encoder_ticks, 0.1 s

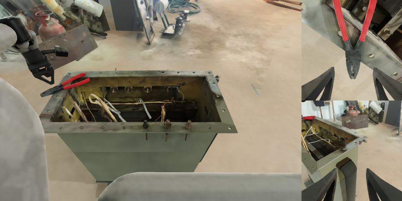R joints -30 110 -70 -95 99 -52 -74, 370 -440 782, 69 71 -17, 72 -70 -1, 41. L joints -61 52 -47 -57 -4 28 -76, 556 483 706, 7 0 -100, -79 -61 -5, 54. Torso joints 500. Base. Camera 63 59 1086, 70 0 -72, 1 -100 0
1703,3299,1250,970,3169,1461,1209,41,1353,2644,1513,1397,2000,2367,1180,54,500,0,0,2048

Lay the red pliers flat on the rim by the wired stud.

1703,3299,1250,970,3169,1461,1209,42,1357,2634,1515,1402,1992,2365,1191,56,500,0,0,2048
